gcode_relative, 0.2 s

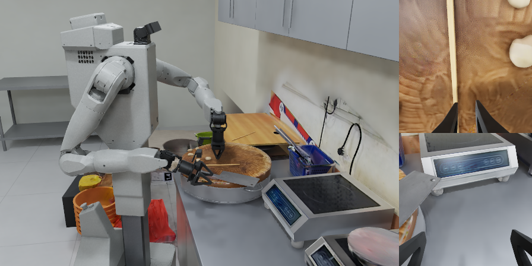R 440 -250 199, 93 0 -37, 1 -100 2, 89. L 453 48 173, -1 1 -100, -11 99 1, 18. Camera 563 -1684 935, -11 93 -34, 99 12 0

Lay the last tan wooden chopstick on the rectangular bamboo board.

T2 G91 G1 X-2.1 Y-6.2 Z-3.1 A-0.2 B-0.2 C0.1 S18.7
